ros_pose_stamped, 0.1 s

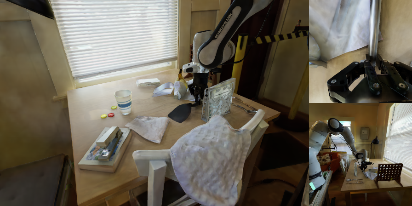R 562 36 20, 0 0 -100, -100 6 0, 21. Camera 167 734 441, 64 -61 -47, -71 -70 -6
pose: {position: {x: 0.5621, y: 0.0361, z: 0.0204}, orientation: {x: 0.687, y: -0.726, z: 0.000, w: 0.001}}
gripper: {position: 0.0206}

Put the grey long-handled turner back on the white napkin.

pose: {position: {x: 0.5614, y: 0.0361, z: 0.0244}, orientation: {x: 0.687, y: -0.727, z: 0.001, w: 0.002}}
gripper: {position: 0.0000}
